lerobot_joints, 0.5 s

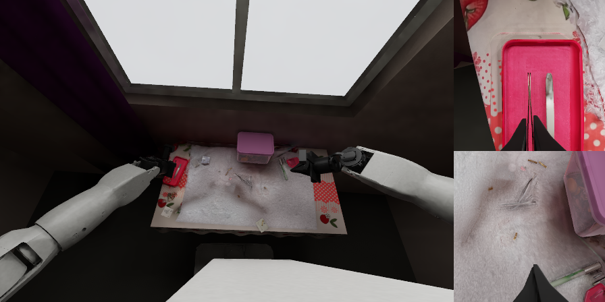R joints -33 -68 71 105 -30 -13 35, 437 -209 192, 12 65 -75, 98 -18 1, 0. L joints 12 54 -49 -88 63 37 -12, 504 327 43, 39 -14 -91, -30 -95 2, 6. Torso joints -170. Base. Head 0 62. Camera 160 60 878, 47 0 -88, 1 -100 1
{"right_j1.pos": -33.1, "right_j2.pos": -68.5, "right_j3.pos": 70.6, "right_j4.pos": 105.3, "right_j5.pos": -30.5, "right_j6.pos": -12.6, "right_j7.pos": 34.8, "right_grip.pos": 0, "left_j1.pos": 12.5, "left_j2.pos": 53.8, "left_j3.pos": -48.7, "left_j4.pos": -88.3, "left_j5.pos": 63.3, "left_j6.pos": 36.7, "left_j7.pos": -11.7, "left_grip.pos": 6, "t1.pos": -169.8, "forward.pos": 0.0, "left.pos": 0.0, "turn_left.pos": 0.0, "pan.pos": 0.0, "tilt.pos": 61.7}

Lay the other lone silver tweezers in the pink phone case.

{"right_j1.pos": -33.1, "right_j2.pos": -68.5, "right_j3.pos": 70.6, "right_j4.pos": 105.3, "right_j5.pos": -30.5, "right_j6.pos": -12.6, "right_j7.pos": 34.8, "right_grip.pos": 0, "left_j1.pos": 13.9, "left_j2.pos": 53.0, "left_j3.pos": -51.8, "left_j4.pos": -85.6, "left_j5.pos": 63.1, "left_j6.pos": 34.3, "left_j7.pos": -10.9, "left_grip.pos": 1, "t1.pos": -169.8, "forward.pos": -0.2, "left.pos": 0.1, "turn_left.pos": 0.0, "pan.pos": 0.0, "tilt.pos": 61.6}
